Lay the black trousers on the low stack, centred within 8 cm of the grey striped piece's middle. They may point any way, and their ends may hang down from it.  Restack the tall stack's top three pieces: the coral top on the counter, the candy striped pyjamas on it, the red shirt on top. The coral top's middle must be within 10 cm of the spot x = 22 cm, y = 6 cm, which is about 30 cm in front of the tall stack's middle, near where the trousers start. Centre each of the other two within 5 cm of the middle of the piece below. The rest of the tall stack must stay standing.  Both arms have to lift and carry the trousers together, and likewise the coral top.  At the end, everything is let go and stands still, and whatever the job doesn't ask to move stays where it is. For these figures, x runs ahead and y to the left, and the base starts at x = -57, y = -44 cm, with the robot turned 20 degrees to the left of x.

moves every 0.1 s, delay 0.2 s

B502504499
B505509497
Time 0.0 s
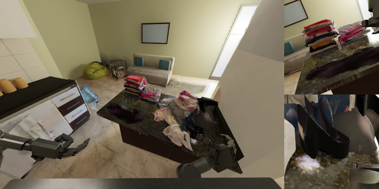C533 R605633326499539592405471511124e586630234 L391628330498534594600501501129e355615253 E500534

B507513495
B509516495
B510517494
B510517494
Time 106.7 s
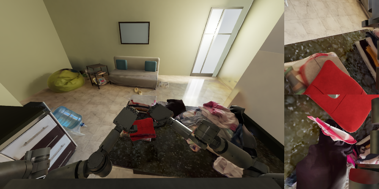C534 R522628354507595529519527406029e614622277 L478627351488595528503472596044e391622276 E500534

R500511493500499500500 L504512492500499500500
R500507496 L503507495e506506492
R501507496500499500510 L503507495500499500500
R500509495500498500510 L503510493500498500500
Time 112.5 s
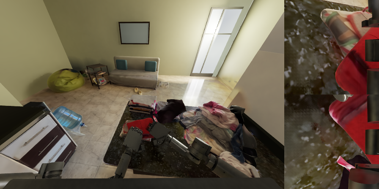C534 R521664349503595530529528408013e611633257 L484664342485595526492473596012e406627265 E500534

R499504502500500500493 L500504502500500500494
R500503501 L500503501
R500502500 L500502500
hold
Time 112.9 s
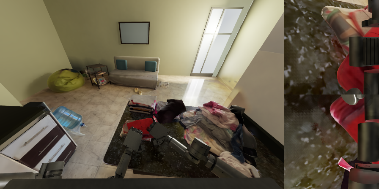C534 R521665350503595530529528408000e610633257 L484666342485595526492473596000e406627265 E500534

hold
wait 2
R500494500 L500494501
R500487500 L500487500
R500478501 L500478501
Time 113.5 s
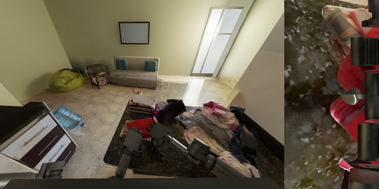C534 R521665350503595530529528409000e610633257 L484666342485595526492473596000e406627265 E500534

R500472502 L499473502
R500470505 L498471504
R499471506 L498471506
R499483504 L500483504e499502497
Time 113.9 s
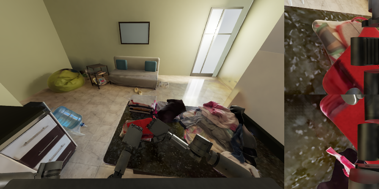C534 R521657350503595530529528409000e614630261 L484657343484595527492472596000e405627265 E500534

R500496501 L501497501e501502495
hold
hold
hold
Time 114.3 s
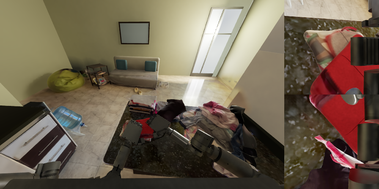C534 R520649352503595531529528409000e616627267 L484649344485595526491472596000e403627265 E500534

R499501499500500500514 L494498501500501500514
R497502499500500500508 L489495501500502500508
R496502499 L487495502
R496501498 L489496502
R496501498500500500515 L489496501500501501513
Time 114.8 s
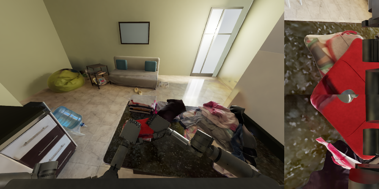C534 R520649352503595530529528409006e615628267 L481648345485595527493472596007e400628265 E500534

R496501498500500500513 L487495501500502501511
R495501498500500500506 L487495502500502500505
R495502498 L487495502
R495502498 L487494502500502500500
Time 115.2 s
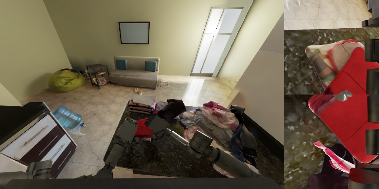C534 R518650351503595530529528409016e614628266 L476646345485595527495472596014e394627266 E500534

R495501498 L487495502
R495501498 L487495502500502500500
R496501498 L489495501
R496502498500500500513 L489495502500501500512
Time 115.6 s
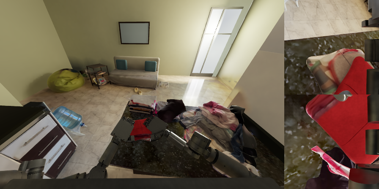C534 R516650350503595530529528409016e612629266 L471643346486595527498472596014e387626267 E500534

R496502498500500500514 L488495502500502500512
R496502498500500501507 L487495502500502501506
R495501498 L486495502
R495501498 L487494502500502500500
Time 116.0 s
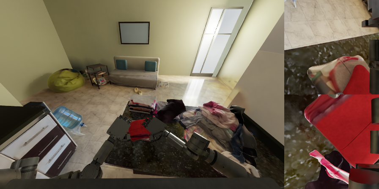C534 R514651349503595530529528409029e610630265 L466641347487595528500472596025e380624268 E500534

R496502498 L487495502
R496502498 L487495502500501500500e485496497
R496501498 L489495501500501500500e487497497
R497502499500500500509 L489496501499502500512
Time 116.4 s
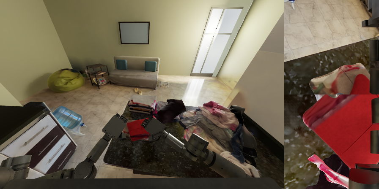C534 R513652348502595530529528408029e608631264 L461639347487595528502472596025e374622269 E500534

R497503499500500500509 L487495502500502500512
R497503499500500500505 L487494502500502500505
R497502499 L487494502
R498502499 L487495502500501501500
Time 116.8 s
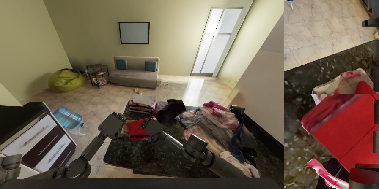C534 R511653348502595530529528408036e607631263 L455636348488595528505473596036e367619269 E500534

R498503499 L487495502500502501500
R498503499 L488494502
R498502499 L489495501
R498501499 L494498501
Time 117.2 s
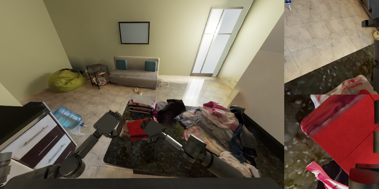C534 R510654347502595530529528408037e606632262 L450633349488595528507473596036e361615270 E500534

R499502500500500500505 L494498501500501500509
R500504500500500500505 L493497501500502500509
R500504500 L492496501
R499503500 L493497501
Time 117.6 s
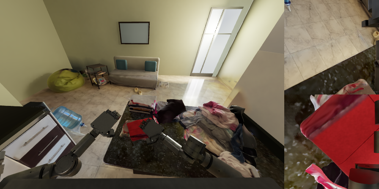C534 R510655347502595530529528408039e605632262 L447632349489595528508473596040e358613270 E500534

R499502500 L494498501
R500502500 L494498501500501500500
R500503500 L495498501
R500502500 L495498501
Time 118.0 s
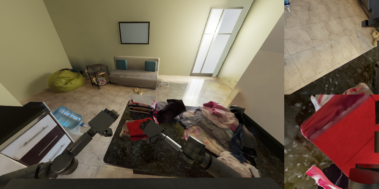C534 R510656347503595530529528408040e604633261 L444631350489595528509473596043e354610269 E500534

R499502499 L496498501
R499502500 L496498501500501500500
L496498500
R500501500 L496499500e497501495
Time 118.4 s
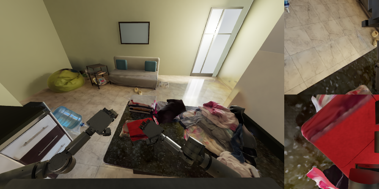C534 R509657347503595530529528408040e604633260 L442630350489595528510473596044e352608269 E500534

L497499501e498501496
R500501500 L498500501
L499500500
R500502500
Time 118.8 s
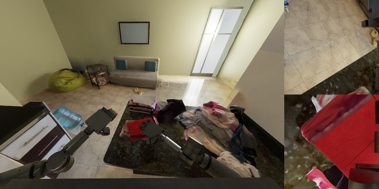C534 R509657347503595530529528408040e604633260 L441629350489595528511473596044e351608268 E500534

R500503500
R500503500
R500503500
R500503500
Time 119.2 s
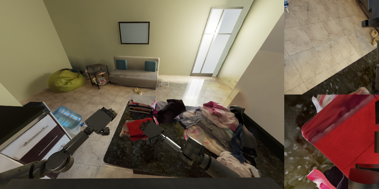C534 R509658347503595530529528408040e603633260 L441629350489595528511473596044e351607268 E500534

R500503500
R500503500
R500503500
R500503500
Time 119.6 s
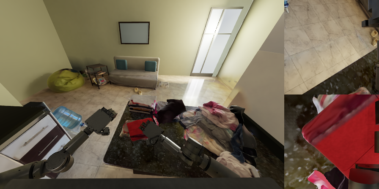C534 R509659347503595530529528408040e603633259 L441629350489595528511473596044e351607268 E500534

hold
hold
hold
hold
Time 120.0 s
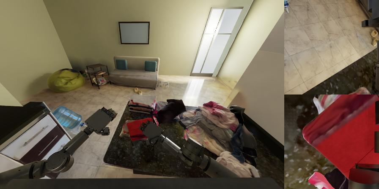C534 R509660347503595530529528408040e602634259 L441629350489595528511473596044e351607268 E500534

R500501500
R500502500
R500502500
R500502500
R500503500
R500503500
R500503500
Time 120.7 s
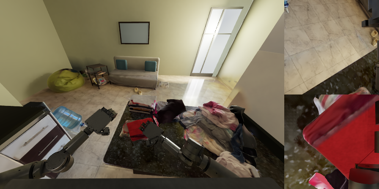C534 R509660347503595530529528408040e602634258 L441629350489595528511473596044e351607268 E500534

R500502500
R500502500
R499502500
R500503500
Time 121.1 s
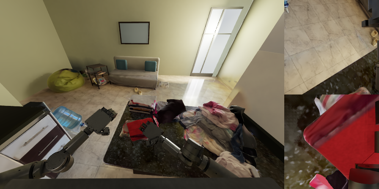C534 R509661347503595530529528408040e602634258 L441629350489595528511473596044e351607268 E500534

R500503500
R500503500
R500502500
R500502500
